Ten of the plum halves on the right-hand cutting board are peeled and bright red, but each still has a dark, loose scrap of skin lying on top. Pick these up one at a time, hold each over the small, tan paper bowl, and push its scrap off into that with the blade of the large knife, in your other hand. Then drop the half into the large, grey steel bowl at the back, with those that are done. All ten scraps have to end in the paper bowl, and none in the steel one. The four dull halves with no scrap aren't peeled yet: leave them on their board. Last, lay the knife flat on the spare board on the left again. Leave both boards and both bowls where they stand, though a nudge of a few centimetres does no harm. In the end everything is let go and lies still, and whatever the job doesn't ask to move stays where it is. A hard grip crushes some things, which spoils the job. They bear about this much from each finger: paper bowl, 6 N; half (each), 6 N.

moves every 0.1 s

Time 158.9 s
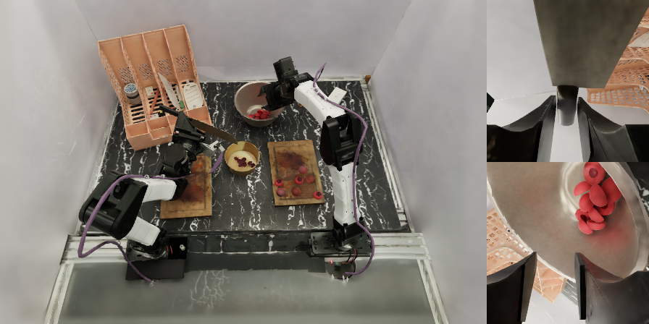C561 R519711435477583551534556424041 L449685396513495599470595509022

R500500505
R499498502
R499497501
hold
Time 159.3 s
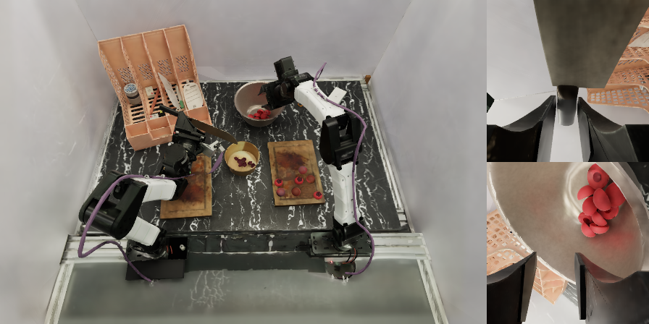C561 R519711437476582552534557425041 L449685396513495599470595509022

hold
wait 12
R504492490498500499500
R508483481496499498500
R513477469495499497500
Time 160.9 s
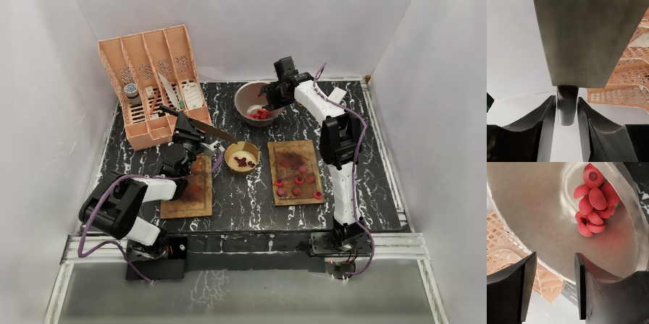C561 R519712435477584549535554424041 L449685396513495599470595509022

R517469460495499497500
R520461454496498497500
R523466450495498497500
R525477448493498496500
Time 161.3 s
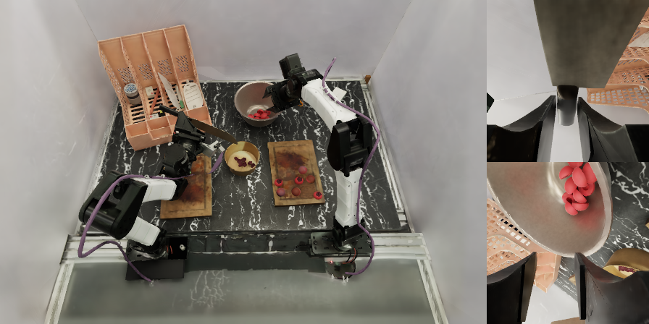C561 R524702424478586546537551423041 L449685396513495599470595509022

R527490446491498495500
R527498446490498495500
R526500446490498495500
R525499448491498495500
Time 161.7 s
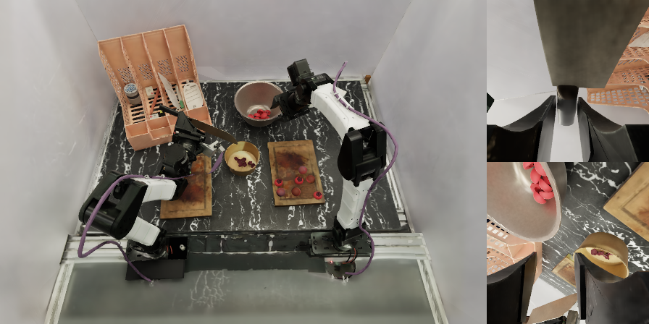C561 R530702410481590538541543419041 L449685396513495599470595509022

R524500449492498495500
R525502448492498495500
R524504450492499496500
R525507450491499495500
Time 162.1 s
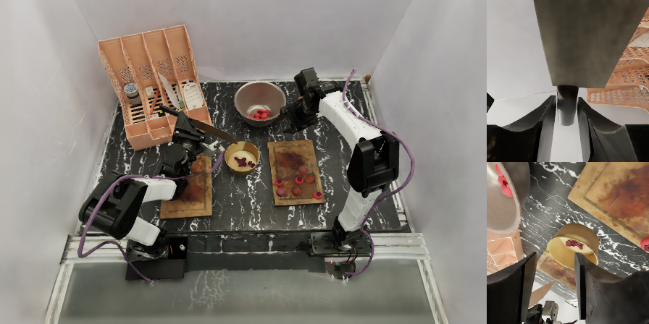C561 R536702397484593532544536418041 L449685396513495599470595509022

R525509450491499495500
R525511449490498495500
R525514448489498495500
R525516449489498494500
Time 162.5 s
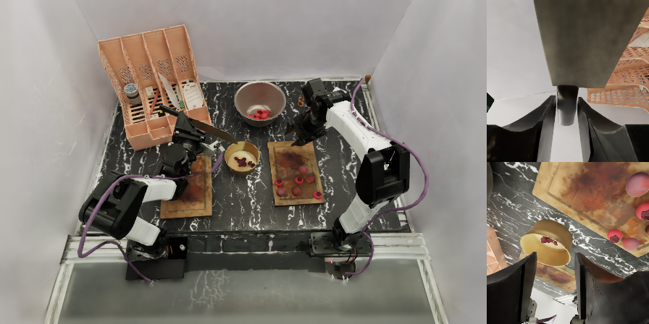C561 R543705385487596525547528416041 L449685396513495599470595509022

R524519448489498494500
R518515460491498495500
R518518462491498495500
R518523464490498494500
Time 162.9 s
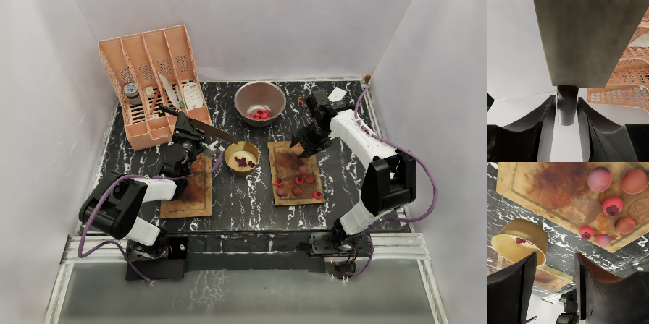C561 R547710375490598517550519415041 L449685396513495599470595509022

R521529459488498493500
R518523467490498494500
R515522476492498494500
R512521483494498494500
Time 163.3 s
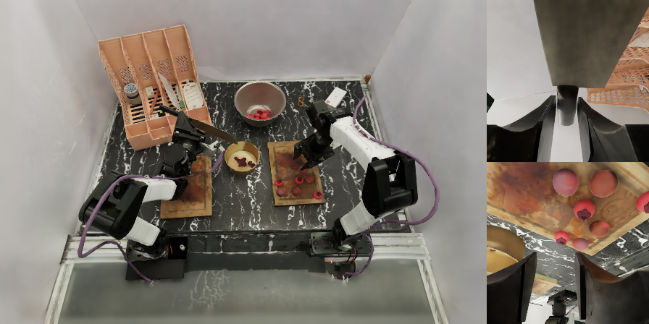C561 R550717368493599508552510415041 L449685396513495599470595509022

R512524484494499493500
R511524486494499493500
R510523488494499493500
R509521489495499494500
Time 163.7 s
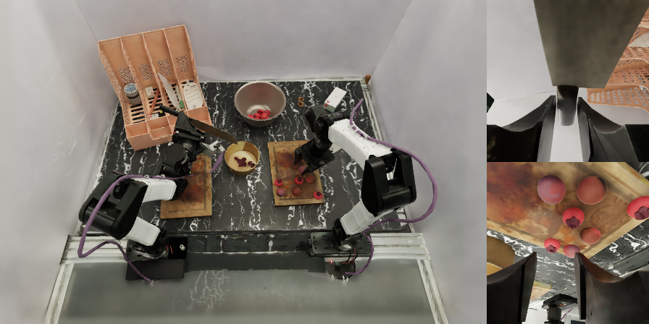C561 R551721366496600504553506415041 L449685396513495599470595509022

R509519489495499494500
R509518489496499494500
R508518489495498494500
R508516489496499494500
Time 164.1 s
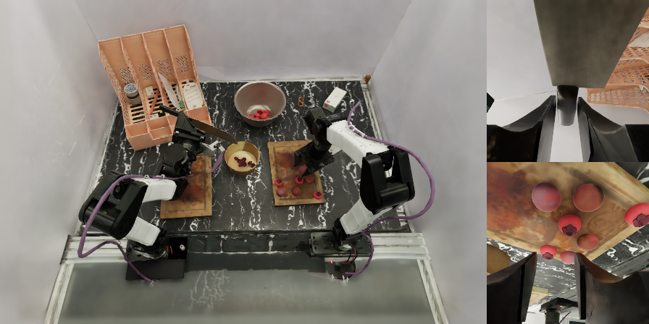C561 R552724365497600502554503416041 L449685396513495599470595509022

R507512489496500495500
R507509488496501496500
R507507489496501497500
R506507489496501497500
R506507488496500497500
R505507488496500497500
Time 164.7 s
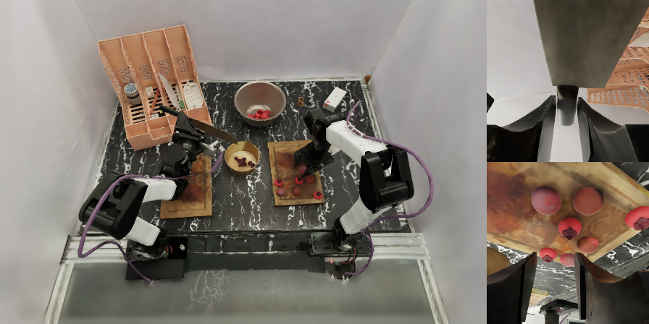C561 R552725365498600502554503416041 L449685396513495599470595509022

R506507488496500497500
R505506490496500497500
R504503493498500497500
R503501496
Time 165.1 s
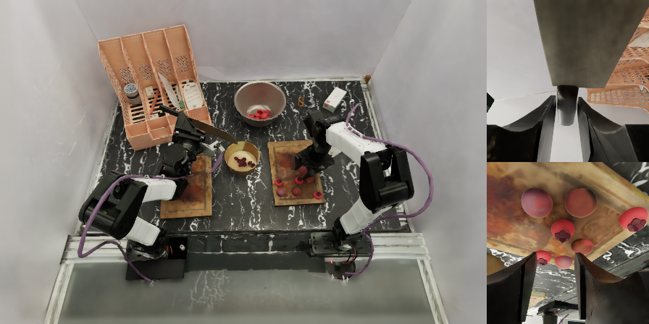C561 R553727364499600500554501416041 L449685396513495599470595509022

R503501496
R502500497
R501500497
hold
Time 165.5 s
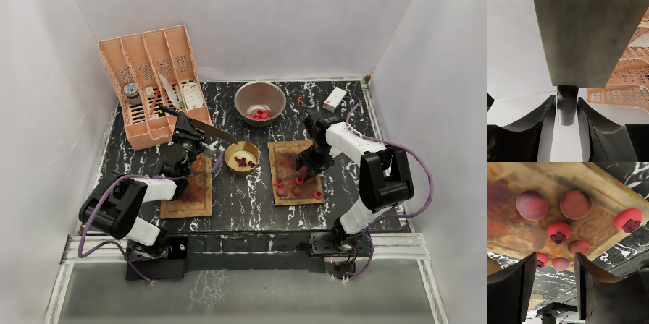C561 R554727363501600499554499416041 L449685396513495599470595509022

hold
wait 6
R499508503
R498517506502501501500
R498522506
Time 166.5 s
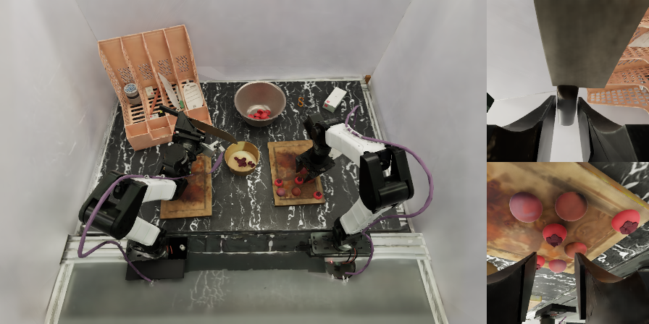C561 R554729362501600498554498416041 L449685396513495599470595509022

R498524507
R497521509
R497518509
R497515509502500501500
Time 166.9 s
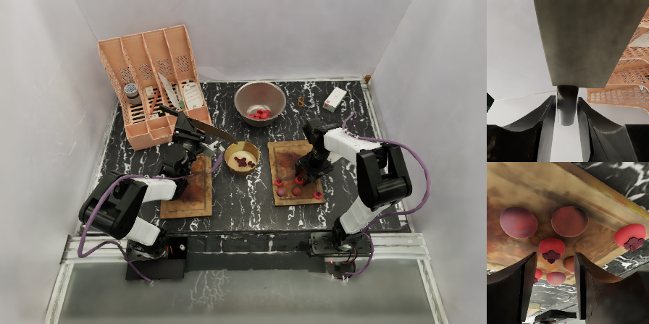C561 R554734361501600498554498416041 L449685396513495599470595509022

R498513507
R498510506
R499507505
R498505506500500501495
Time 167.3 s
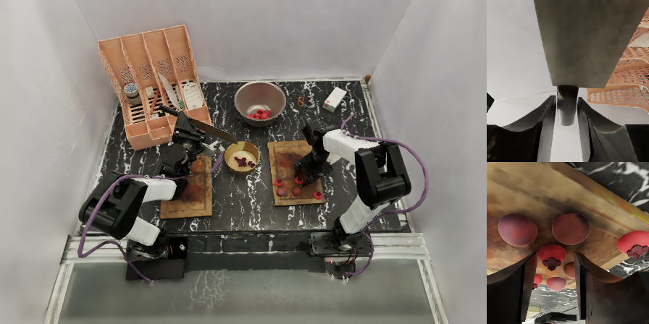C561 R554736361501600499554498416041 L449685396513495599470595509022

R498504506500500500495
R498504505500500500495
R498503506501500501495
R498502507502500501495
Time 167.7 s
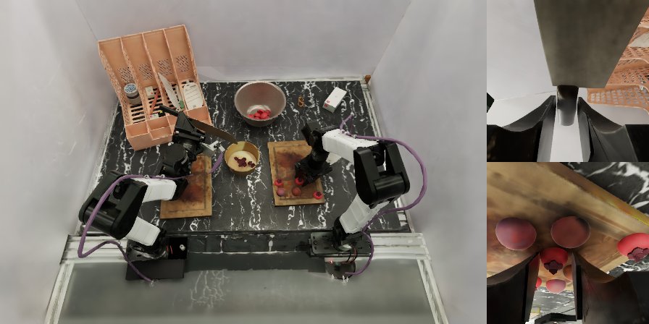C561 R554737361501600498554497416034 L449685396513495599470595509022

R498501506502500501495
R499500505501500501495
R499500504501500501495
R499500503500500500495
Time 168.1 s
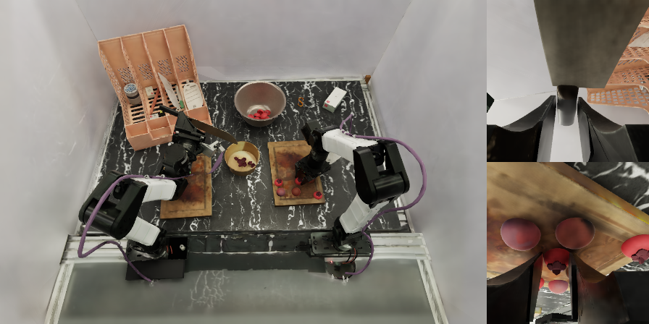C561 R554737362501600498554498416028 L449685396513495599470595509022

R499500502500500500495
R500500501500500500495
R501500500500500500495
R501500500500500500495
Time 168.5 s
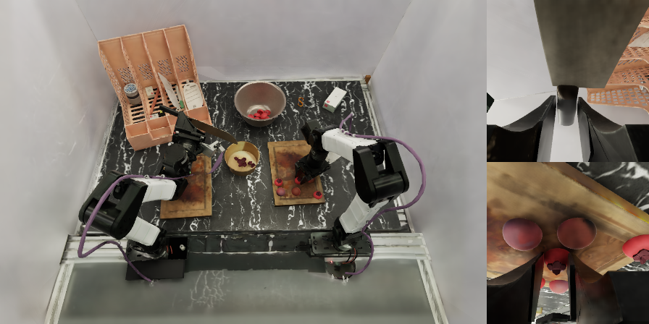C561 R553737363501600498554498416026 L449685396513495599470595509022

R500500499500500500495
R500491499500501500508
R499482500
R495468504500504501500
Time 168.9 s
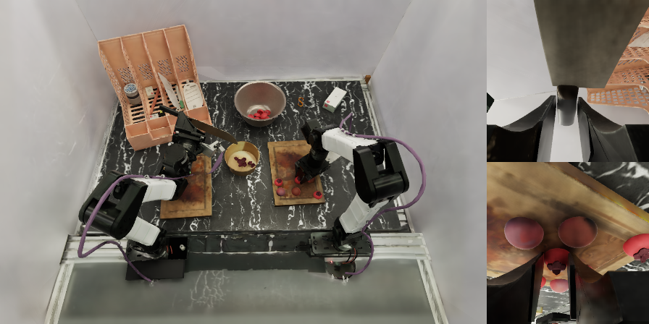C561 R553736363500600499554499416026 L449685396513495599470595509022

R491455506500506501500
R484451509499509502500
R478453508497509502500
R472462508496510503500
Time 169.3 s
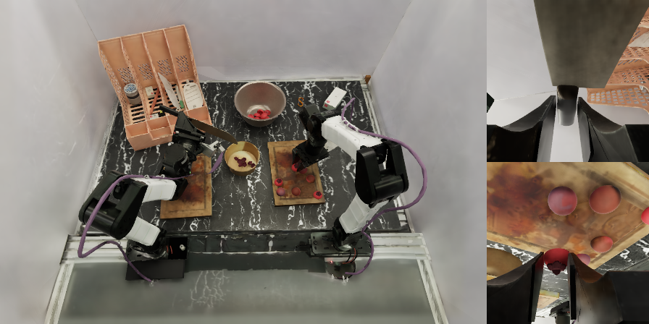C561 R548723371499600503549504413026 L449685396513495599470595509022

R468473509493510504500
R477487501492508503500
R475492503492508503500
R472492506493508504500
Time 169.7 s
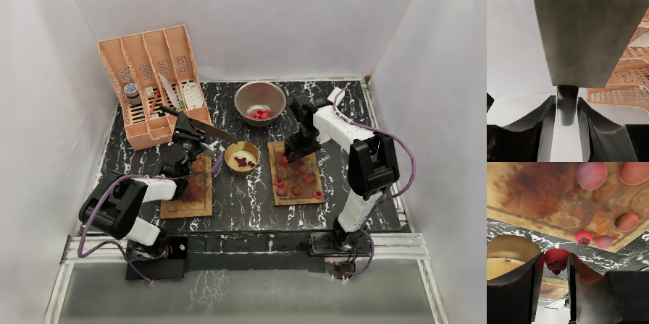C561 R540719376497600500543502410026 L449685396513495599470595509022

R473491508495507504500
R468493511495507505500
R467494510495508505500
R472494508495507504500
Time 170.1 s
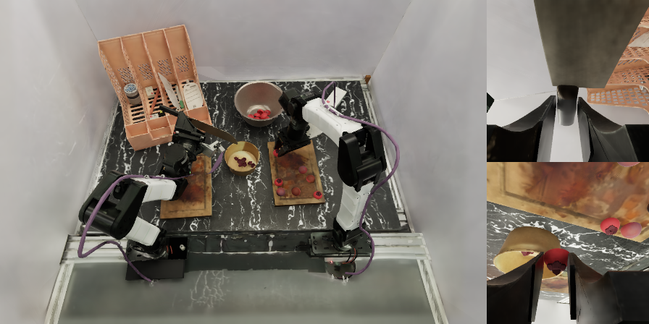C561 R531719382494600499539502408026 L449685396513495599470595509022

R468495509495507505500
R465494507494507505500
R470493505495506505500
R465494503495506506500
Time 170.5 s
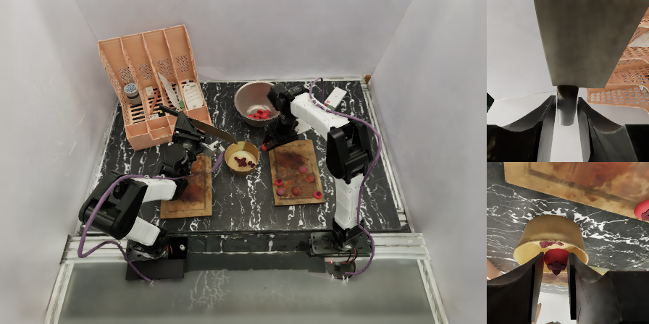C561 R522719387490600498535502406026 L449685396513495599470595509022

R464494500494506506500
R464493501494506506500
R464494497494505507500
R469494491494504506500
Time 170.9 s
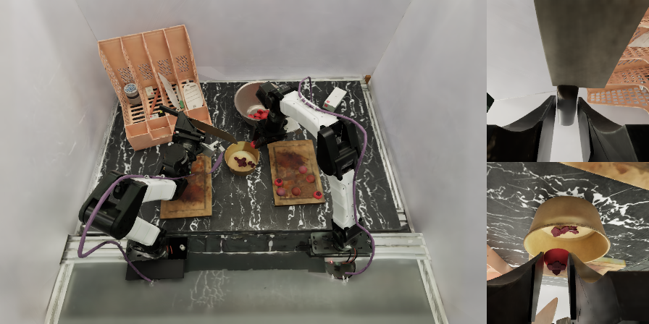C561 R512720390485599497532502405026 L449685396513495599470595509022

R473493489494504506500
R475492491495503506500
R479493492495503506500
R483494493495503505500
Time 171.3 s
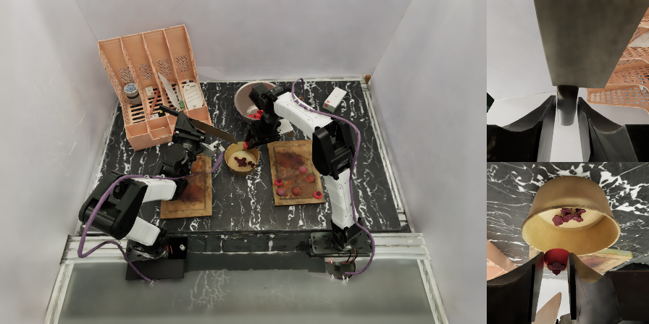C561 R505719389482598495530501405026 L449685396513495599470595509022

R485494493496502505500
R485493494496502504500
R484493493497501504500
R486492494497501504500
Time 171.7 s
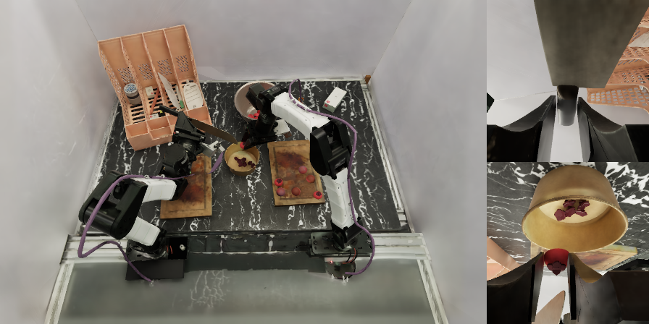C561 R502719389480598495529501404026 L449685396513495599470595509022

R493494493497501503500
R497494494497501502500
R499494494
R499494494
R499494494
R499494494
R499494495
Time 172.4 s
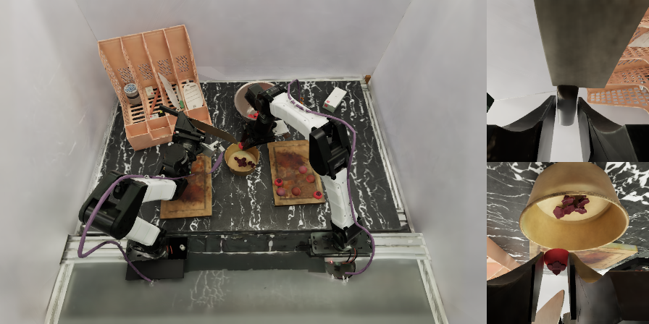C561 R501719388479598494529500404026 L449685396513495599470595509022

R499494495
R499495495
R500495497
R500495498
